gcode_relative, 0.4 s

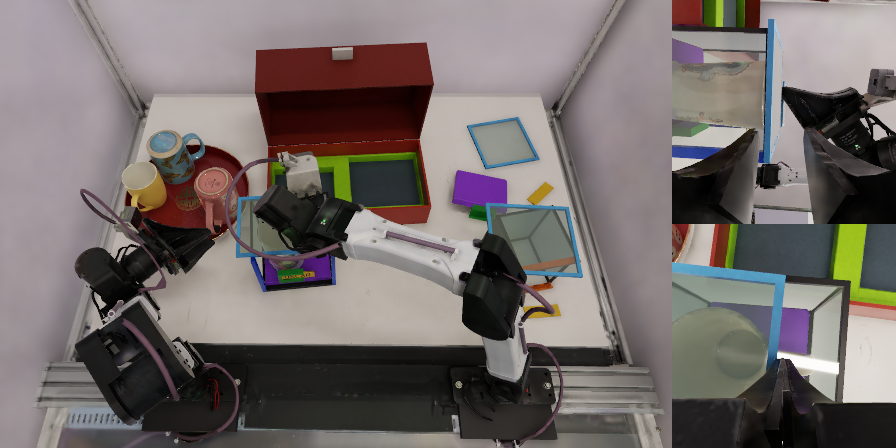R 287 83 180, 76 13 -64, 19 -98 3, 0. L 243 281 182, 74 -66 -8, 6 -5 100, 36. Camera -174 9 981, 49 2 -87, 1 -100 -1

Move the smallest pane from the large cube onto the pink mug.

T1 G91 G1 X-0.5 Y-0.1 Z-0.2 A0.3 B0.3 C0.2 S0.0
T2 G91 G1 X0.0 Y0.0 Z0.0 A0.0 B0.0 C0.0 S35.2
